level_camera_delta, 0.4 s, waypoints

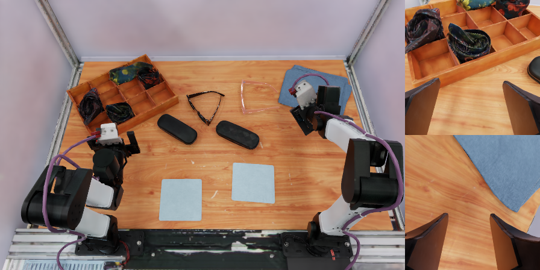R 358 889 577, 0 72 69, 82 -40 41, 58. L -297 863 504, -13 10 99, 99 0 13, 88. Camera 959, -2 86 50, 100 2 0

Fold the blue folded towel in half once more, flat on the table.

R518515551448457476484
